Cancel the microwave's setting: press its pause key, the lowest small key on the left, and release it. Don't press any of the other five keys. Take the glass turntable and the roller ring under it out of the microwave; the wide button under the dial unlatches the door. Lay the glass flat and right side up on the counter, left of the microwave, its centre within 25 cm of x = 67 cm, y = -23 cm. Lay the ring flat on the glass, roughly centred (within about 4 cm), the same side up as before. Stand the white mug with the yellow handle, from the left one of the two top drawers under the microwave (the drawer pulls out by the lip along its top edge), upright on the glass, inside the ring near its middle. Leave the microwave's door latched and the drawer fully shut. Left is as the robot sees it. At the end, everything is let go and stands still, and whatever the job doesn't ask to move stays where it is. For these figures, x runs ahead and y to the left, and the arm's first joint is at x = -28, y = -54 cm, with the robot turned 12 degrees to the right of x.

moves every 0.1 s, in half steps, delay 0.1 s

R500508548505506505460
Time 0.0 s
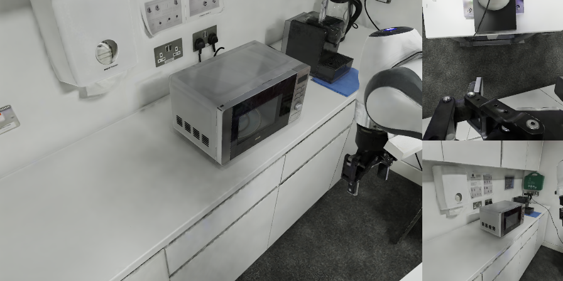C542 R587648372512598482413501451087e640589284

R498518594509510510460
R500524637514514513460
R504528659514518513460
R506528666514518513460
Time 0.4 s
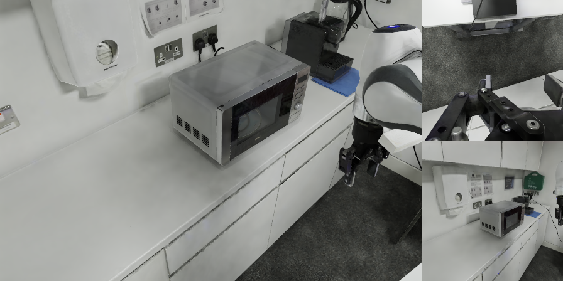C542 R586651383505599486410499456062e638588287

R506526668514516513460
R503526663514516515460
R502524659515518517460
R498524652514520521469
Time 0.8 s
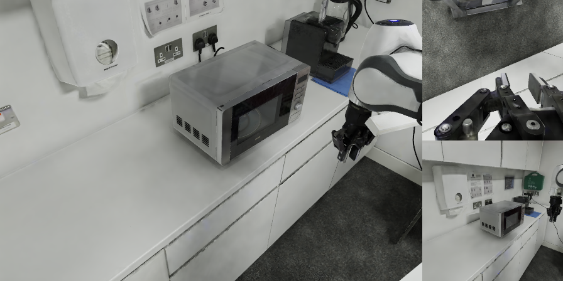C542 R587656406497600494407495465027e633584299

R494524647513522524478
R495524642511522526486
R495526640511524526495
R496526638512524528500
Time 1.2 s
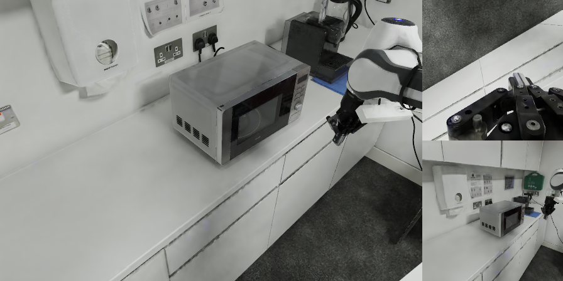C542 R586660426486599502404487476000e629583310

R495528636512526528500
R496528632512528530500
R497528627513528532500
R498528623511530532500
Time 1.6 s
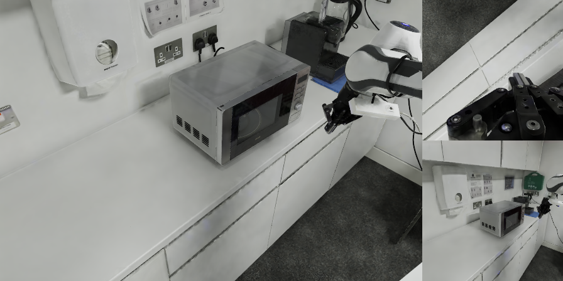C542 R586665444473596510404474489000e625583321

R499530618511530534500
R500530616511532534500
R499532612512532536500
R501532610512534536500
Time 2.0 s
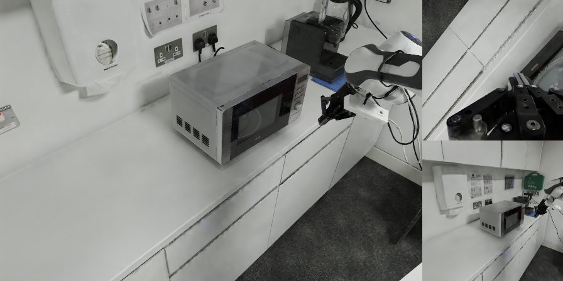C542 R585670460459589521410457503000e622585330

R502532607512534536500
R504532607512534536500
R504530607512534538500
R504530607512536538500
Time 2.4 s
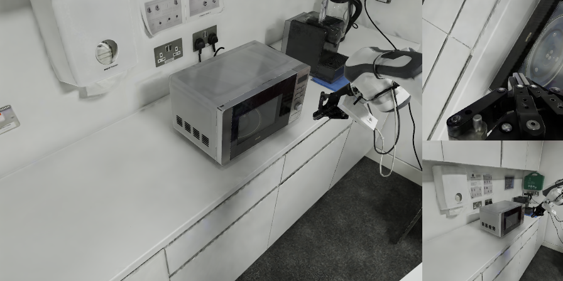C542 R585675474447578533422440516000e619588340

R504532607512536536500
R502532607512536536500
R500534608512536536500
R502534607512536536500
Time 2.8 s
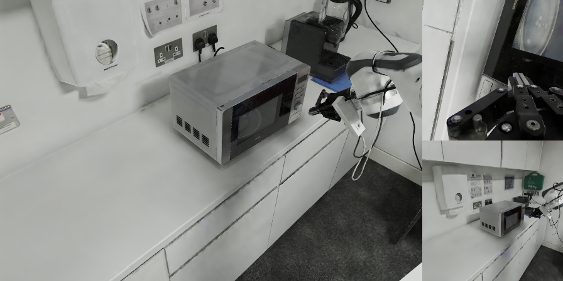C542 R585679487440564547440425526000e616592349

R505534609512536536500
R505534609512536536500
R505532611512538536500
R506524583509528525500
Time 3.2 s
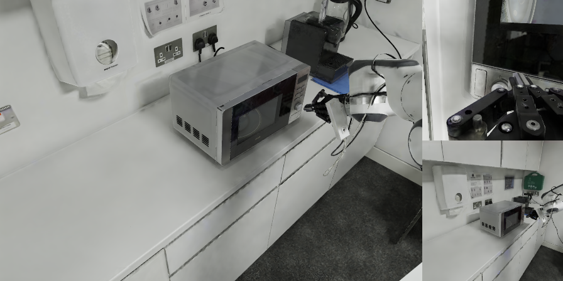C542 R584684501438549561462413532000e614598359

R504514555506516513500
R505502532504508505500
R506492521504506501500
R506490515504504501500
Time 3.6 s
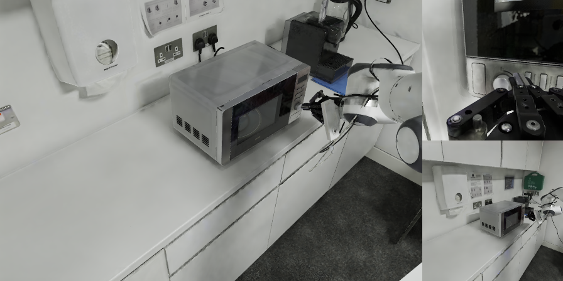C542 R584688508439544567471410533000e613603365

R505494511
R504498507
R504502505
R502504501
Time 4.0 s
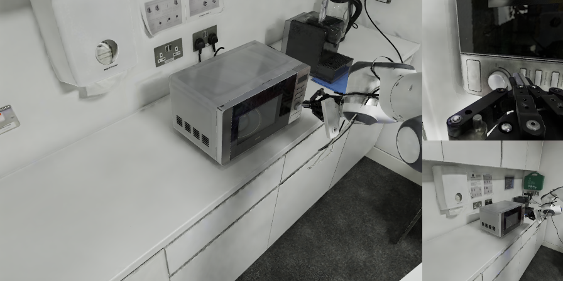C542 R585686509440542568472409532000e614603365

hold
hold
hold
hold
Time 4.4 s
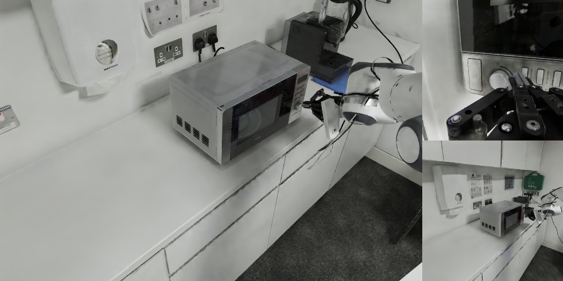C542 R585687509440542568472409532000e614604365

hold
R495500504
R492504508
R490504509
R489508513
R489508513
R491508513
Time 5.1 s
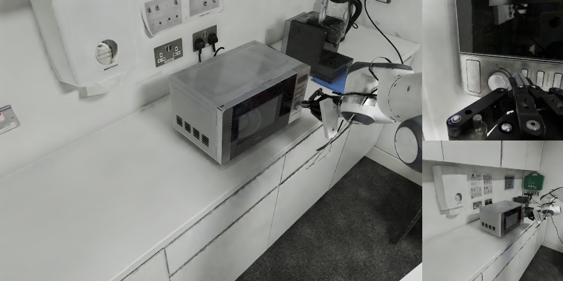C542 R584687510440542568472409531000e614604366

R489506513
R487504514
R489502511
R487500514
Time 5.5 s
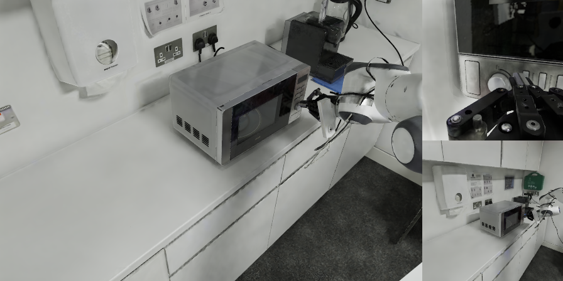C542 R583688512440542568472409531000e613606367

R485500514
R489500511
R487502512
R485504514
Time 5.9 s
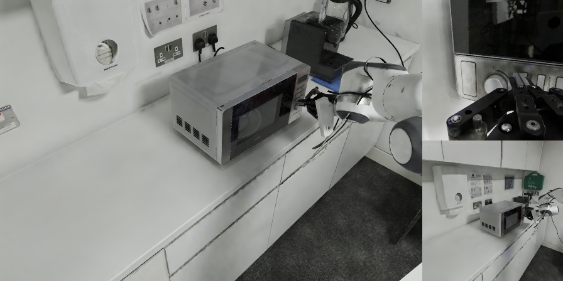C542 R581688514440541569471409530000e613607369

R487504512
R485504512
R483502513494502502500
R486502510494500502500
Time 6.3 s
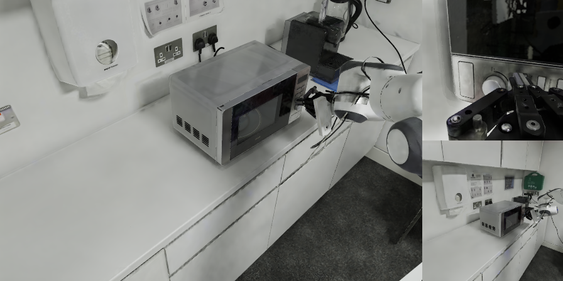C542 R580688515440541569471409530000e612608370

R483502513
R478500516
R500500500500500500500
hold
